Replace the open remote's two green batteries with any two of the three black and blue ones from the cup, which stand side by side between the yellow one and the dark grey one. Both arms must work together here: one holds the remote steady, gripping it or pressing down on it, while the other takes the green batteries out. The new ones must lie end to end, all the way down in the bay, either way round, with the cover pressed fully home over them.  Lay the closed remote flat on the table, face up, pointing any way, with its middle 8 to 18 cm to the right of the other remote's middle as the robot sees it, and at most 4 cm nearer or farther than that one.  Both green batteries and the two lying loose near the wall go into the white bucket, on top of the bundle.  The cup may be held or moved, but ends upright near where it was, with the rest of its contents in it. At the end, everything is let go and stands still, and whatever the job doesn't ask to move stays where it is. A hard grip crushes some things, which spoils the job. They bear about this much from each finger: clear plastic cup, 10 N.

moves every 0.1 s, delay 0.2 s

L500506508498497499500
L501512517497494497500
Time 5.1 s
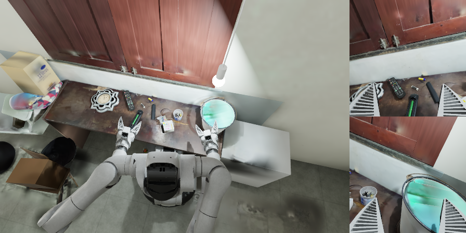C561 R555778390500537593595471512119e516738234 L430773394504535594596524487119e373719255

L503517533496491496485
L502522545494487495485
L501523558493484494479e542611573
L501524568493482493487e575616579
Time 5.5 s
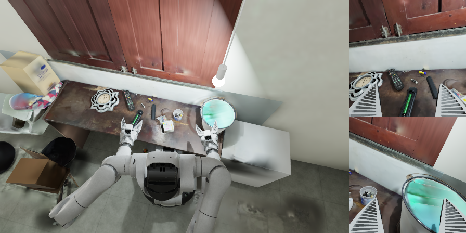C561 R555778390500537593595471512119e516738234 L431783399497543590598517495107e376734263

L505527574492480491481e613610580
L510528575491480489488e630583582
L513533571490479488481e626550584
L518537568489480487488e609519584
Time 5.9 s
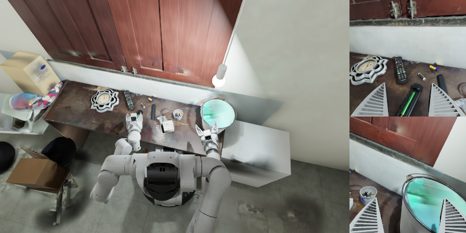C561 R555778390500537593595471512119e516738234 L429798422477556580597511520075e405770291

L520535563490482487480
L515533559490482489487
L511533558491482490481
L514533558492484490489
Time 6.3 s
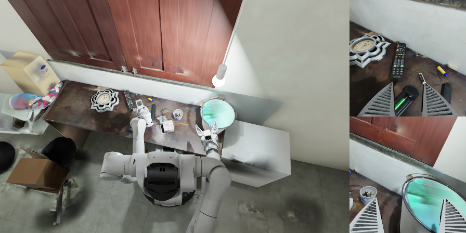C561 R555778390500537593595471512119e516738234 L431815446466572561589504546046e439776320

L510534549494487492488
L507533542495490495495
L501528526498495498500
L497520515
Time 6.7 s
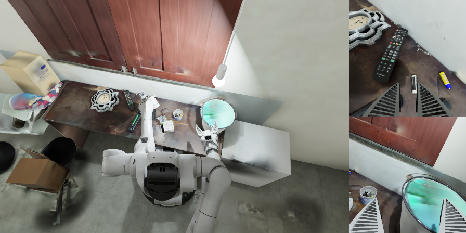C561 R555778390500537593595471512119e516738234 L435832463464582544578500563028e448766342

L495511505
L497503502
L499498502
L499499501
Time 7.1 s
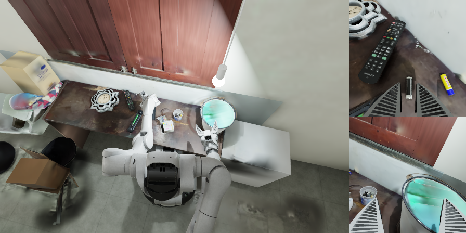C561 R555778390500537593595471512119e516738234 L435838467464582544577500563028e445763348

L499498501
L499498501
L499499501
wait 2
L498508503
L497517506
L496520505
L496517504
L496515503
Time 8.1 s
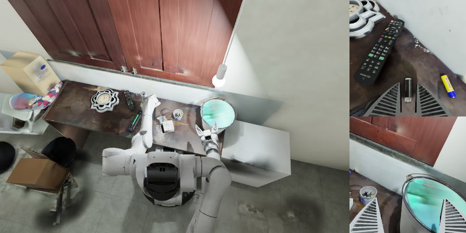C561 R555778390500537593595471512119e516738234 L434842469464582545577500563028e444762350

L496513502
L497507501500501500495
L498503500500501500495
L499502499499500500492
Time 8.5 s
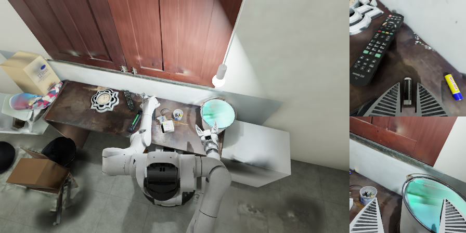C561 R555778390500537593595471512119e516738234 L433847470464581545578500563026e442761351

L501502498499500500492
L500501499499500500492
L499501498500500500493
L500501498500500500495
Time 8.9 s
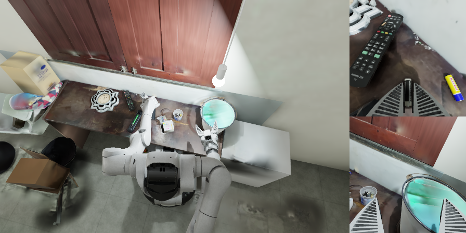C561 R555778390500537593595471512119e516738234 L433847470464582545578500563015e442761352

L500502498499500500495
L501501499499500500495
L501501499500500500506
hold
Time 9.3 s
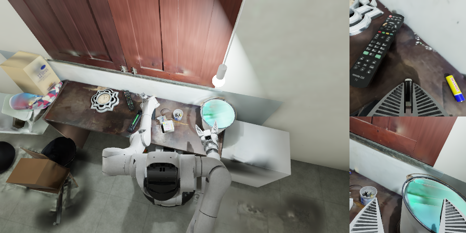C561 R555778390500537593595471512119e516738234 L432847470463582545578500563012e442761351

hold
hold
hold
L502490498500500500490
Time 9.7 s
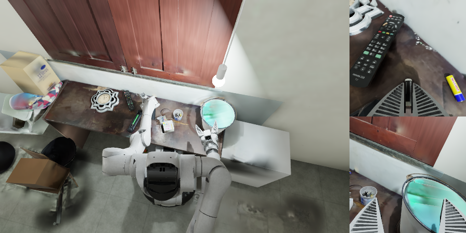C561 R555778390500537593595471512119e516738234 L432847470463581545578500563013e442761351

L504479496
L511463492500505499490
L517454487500510499490
L522460480500518500490
L526469477500525500490
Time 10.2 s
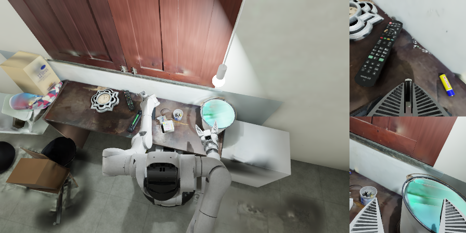C561 R555778390500537593595471512119e516738234 L436834466467582547582500558012e444765346

L528475474501528500490
L529475475502527501490
L537474476504526503490
L534473478506525506490
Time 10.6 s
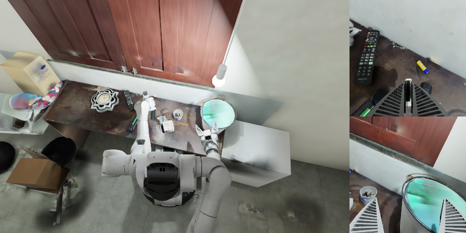C561 R555778390500537593595471512119e516738234 L449823459485581556596498528012e440770337

L538474480507524507490
L545472481508524506490
L552470483508524506490
L552468485509523506490
